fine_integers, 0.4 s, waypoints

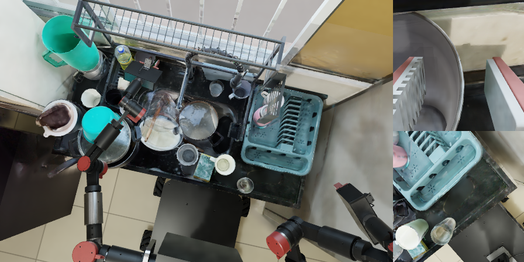R 379 -381 493, 31 -1 -95, -66 -72 -21, 70. L 777 380 159, 80 -12 -58, -14 -99 0, 30. Camera 365 88 1422, 12 3 -99, 22 -97 0
37862,-38100,49348,-27771,11271,-4517,7000,77730,38023,15878,27298,-1966,13997,3015

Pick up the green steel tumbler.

37908,-38293,49447,-27772,11268,-4519,7000,78093,37845,15537,27314,-2029,13965,0
